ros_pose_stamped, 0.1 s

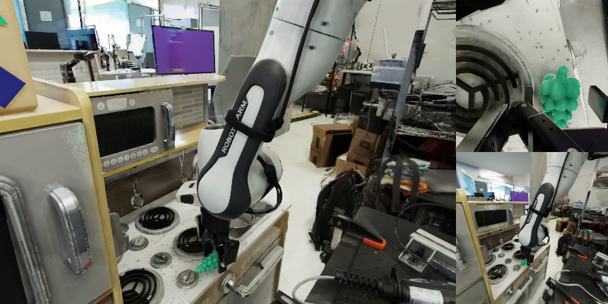R 582 32 21, 0 1 -100, -97 23 1, 59. Camera 241 402 506, 60 -71 -36, -76 -65 3
pose: {position: {x: 0.5820, y: 0.0318, z: 0.0210}, orientation: {x: -0.621, y: 0.784, z: 0.005, w: 0.001}}
gripper: {position: 0.0590}

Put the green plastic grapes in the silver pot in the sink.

pose: {position: {x: 0.5838, y: 0.0308, z: 0.0203}, orientation: {x: -0.611, y: 0.792, z: -0.001, w: -0.003}}
gripper: {position: 0.0554}
